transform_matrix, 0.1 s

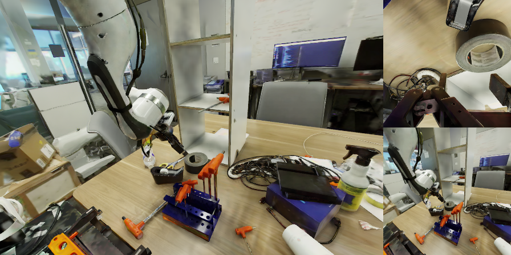R 599 61 160, 43 -31 -85, 58 82 -1, 54. Camera 134 -344 553, 73 54 -42, 56 -82 -8
matrix: -0.696 0.578 0.426 0.599 0.485 0.816 -0.315 0.061 -0.529 -0.013 -0.848 0.160; gripper: 0.054

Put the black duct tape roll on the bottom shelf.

matrix: -0.671 0.592 0.448 0.613 0.486 0.806 -0.338 0.060 -0.561 -0.009 -0.828 0.149; gripper: 0.055
